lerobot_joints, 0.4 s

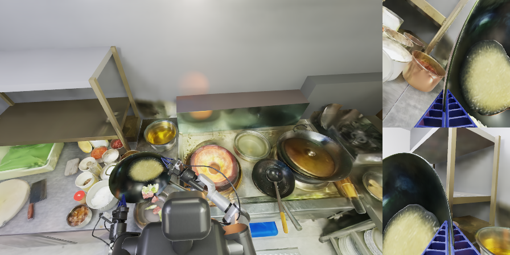R joints -41 -20 38 -85 10 -15 -49, 503 128 313, 51 79 34, 82 -56 8, 5. L joints 35 18 10 -112 2 -26 28, 333 390 172, 99 8 13, -2 -78 63, 4. Camera -92 -43 1227, 68 -2 -73, -6 -100 -2
{"right_j1.pos": -41.1, "right_j2.pos": -20.0, "right_j3.pos": 37.9, "right_j4.pos": -85.1, "right_j5.pos": 10.0, "right_j6.pos": -15.2, "right_j7.pos": -48.8, "right_grip.pos": 5, "left_j1.pos": 34.6, "left_j2.pos": 18.4, "left_j3.pos": 10.2, "left_j4.pos": -111.6, "left_j5.pos": 2.4, "left_j6.pos": -25.6, "left_j7.pos": 27.6, "left_grip.pos": 3}

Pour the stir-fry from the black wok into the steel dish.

{"right_j1.pos": -34.5, "right_j2.pos": -17.1, "right_j3.pos": 33.7, "right_j4.pos": -88.0, "right_j5.pos": 13.1, "right_j6.pos": -24.5, "right_j7.pos": -55.8, "right_grip.pos": 0, "left_j1.pos": 30.9, "left_j2.pos": 15.2, "left_j3.pos": 10.7, "left_j4.pos": -102.8, "left_j5.pos": 1.7, "left_j6.pos": -40.7, "left_j7.pos": 31.7, "left_grip.pos": 0}
